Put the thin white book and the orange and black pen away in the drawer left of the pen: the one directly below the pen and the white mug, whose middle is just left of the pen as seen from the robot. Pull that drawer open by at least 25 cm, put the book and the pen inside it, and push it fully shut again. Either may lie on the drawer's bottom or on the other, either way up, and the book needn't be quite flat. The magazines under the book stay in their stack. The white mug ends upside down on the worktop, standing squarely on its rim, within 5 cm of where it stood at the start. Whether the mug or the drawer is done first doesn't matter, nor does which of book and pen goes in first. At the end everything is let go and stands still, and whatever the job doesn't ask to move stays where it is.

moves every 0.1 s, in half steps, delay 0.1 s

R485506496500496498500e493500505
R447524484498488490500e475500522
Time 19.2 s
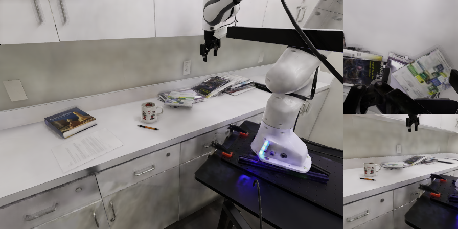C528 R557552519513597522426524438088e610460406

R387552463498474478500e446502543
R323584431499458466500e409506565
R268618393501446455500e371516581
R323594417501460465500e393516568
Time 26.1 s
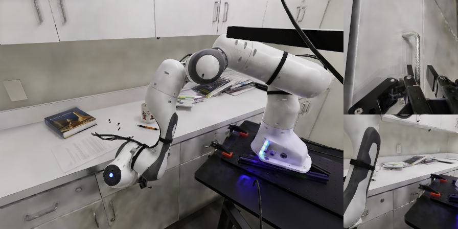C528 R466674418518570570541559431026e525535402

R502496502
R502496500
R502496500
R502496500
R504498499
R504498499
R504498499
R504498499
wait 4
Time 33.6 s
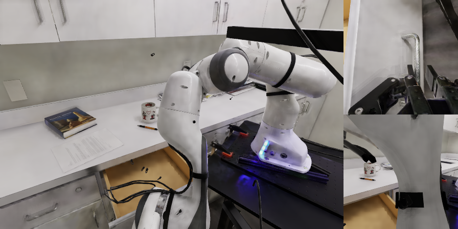C528 R500675359519570569541559430024e530534377

R495456481494502499500
R497418482479510495500
R506388485468518491500
R515368504462522488500
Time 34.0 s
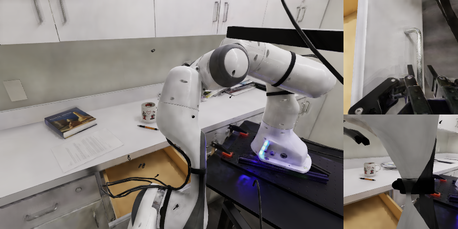C528 R497668356520574564539553425024e530528382

R522358521460522490500
R532362546467516497505
R540368562476512502505
R544374596492504511510
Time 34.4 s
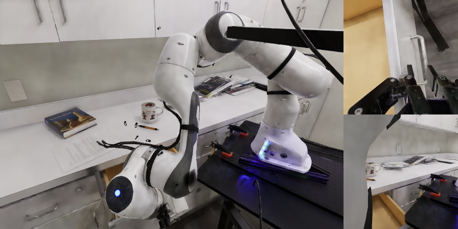C528 R496650358528585545533536413029e532510397

R545380616499500518506
R550384622503498522511
R549386626508496525506
R541400617510498525511
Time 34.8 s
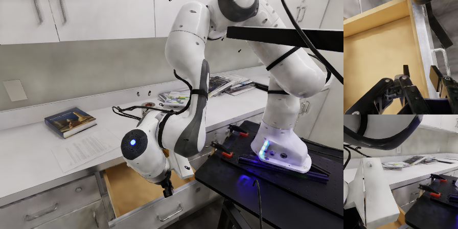C528 R499635375521587544529538412042e543492407

R536414608510500523506
R532428596509500521506
R527440591511502518500
R522446590511504517500
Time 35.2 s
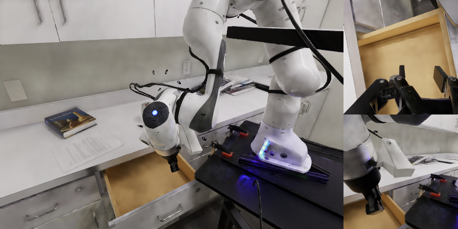C528 R503625391513587548526544414048e555478410

R518452588511506517500
R515456591511506517500
R511462593512508514500
R511464593512508514500
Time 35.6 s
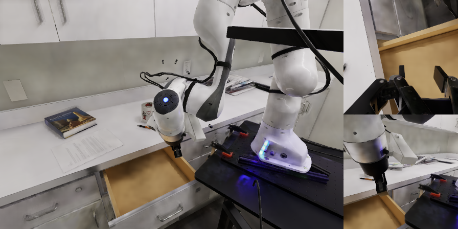C528 R506621403511585552523549416048e563473411

R509468594512510514500
R509472594512512514500
R509474594512512512500
R504480564510510511500
